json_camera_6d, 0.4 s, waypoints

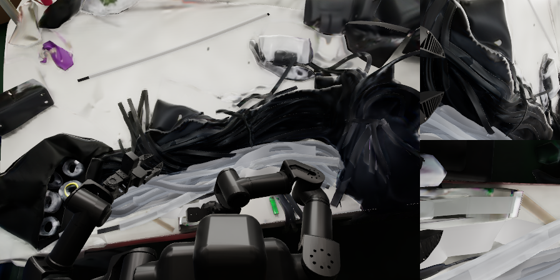R -24 330 1121, -34 39 86, -11 -92 37, 55. L -221 87 1087, 50 -34 79, 78 58 -24, 46. Camera 1207, 1 -42 -91
{"right": {"position": [-0.024, 0.330, 1.121], "rotation": [-0.935, -0.030, -0.354, -0.112, -0.921, 0.374], "gripper": 0.055}, "left": {"position": [-0.221, 0.087, 1.087], "rotation": [0.375, -0.742, -0.556, 0.779, 0.578, -0.245], "gripper": 0.046}}

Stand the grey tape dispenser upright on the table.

{"right": {"position": [-0.028, 0.331, 1.124], "rotation": [-0.931, -0.036, -0.364, -0.108, -0.924, 0.368], "gripper": 0.014}, "left": {"position": [-0.220, 0.087, 1.087], "rotation": [0.376, -0.740, -0.558, 0.774, 0.582, -0.249], "gripper": 0.045}}
